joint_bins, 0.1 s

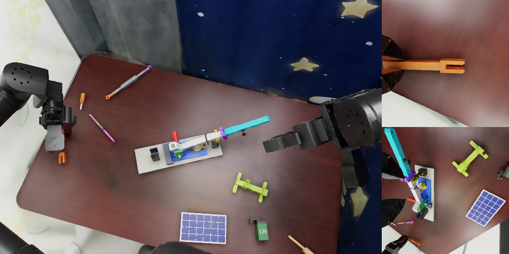R joints -149 -30 146 -92 50 -57 -35, 412 -119 275, -9 53 -84, -62 63 46, 29. L joints -108 71 -126 -76 -26 -57 -64, 364 518 26, -12 24 -96, -38 88 27, 14. Camera 148 14 969, 35 9 -93, 26 -97 0

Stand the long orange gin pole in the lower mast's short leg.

139 130 119 130 141 143 114 81 128 124 126 129 156 141 114 0
